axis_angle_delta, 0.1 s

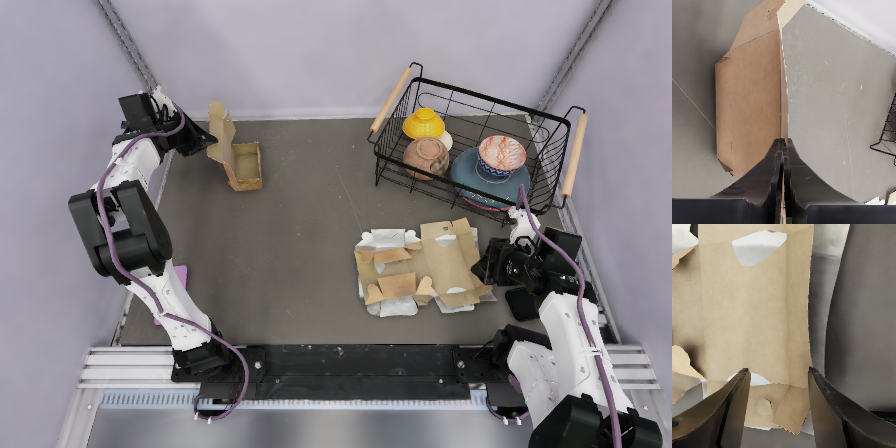R 205 -292 73, 65 29 -70, 12 -95 -28, 44. L 515 360 176, 78 -31 -55, 11 -79 61, 2. Camera -109 19 850, 48 3 -87, 0 -100 -4

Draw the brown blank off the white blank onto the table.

right position: 0.9 -0.2 0.9; rotation: -0.24 -0.92 0.31 3.1; gripper: 4.4
left position: 0.0 0.0 0.0; gripper: 0.0
